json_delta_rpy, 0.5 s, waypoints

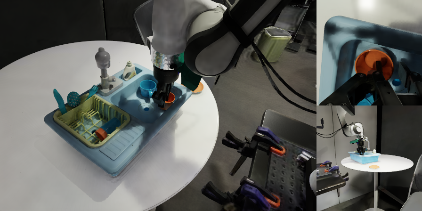R 525 -22 83, 1 -13 -99, -9 99 -13, 28. Camera 338 432 524, 30 -66 -69, -87 -49 9

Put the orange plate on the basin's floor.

{"arm": {"position": {"x": -7.1, "y": -28.6, "z": 63.1}, "rotation": {"roll": 2.0, "pitch": 0.0, "yaw": -2.5}}}
